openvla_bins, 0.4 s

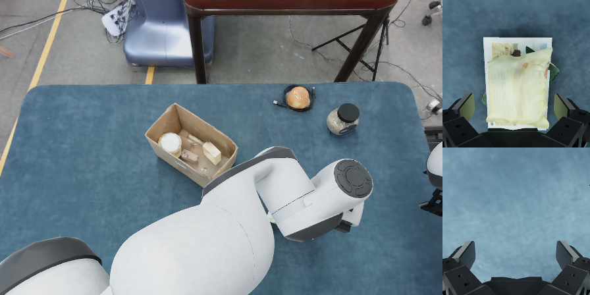R 500 102 678, 0 39 92, -38 85 -36, 85. L 220 174 767, 0 38 93, -38 86 -35, 85. Camera 866, 0 -39 -92

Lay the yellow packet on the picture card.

128 128 128 128 128 128 255 128 107 77 128 128 128 254
